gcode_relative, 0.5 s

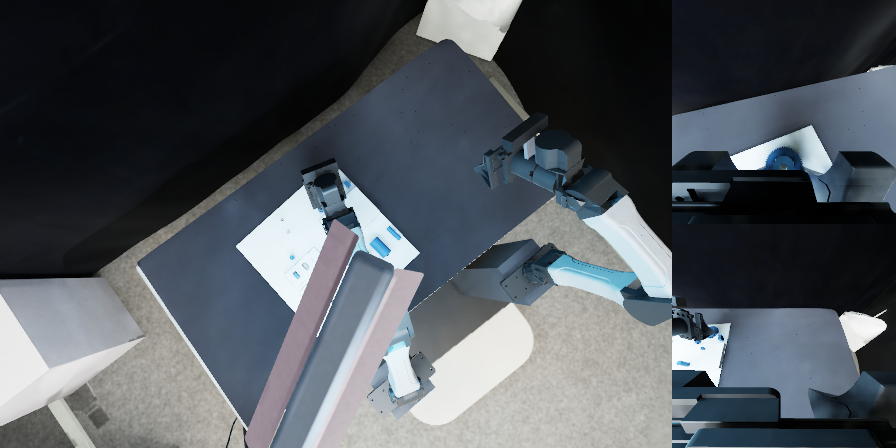R 332 -255 231, 74 -2 -67, -2 -100 0, 74. L 567 79 29, 69 -21 -69, -29 -96 0, 49. Camera 355 200 1075, 10 -8 -99, -62 -78 0

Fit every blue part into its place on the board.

T2 G91 G1 X0.3 Y-0.3 Z-0.3 A0.0 B0.0 C0.0 S49.2
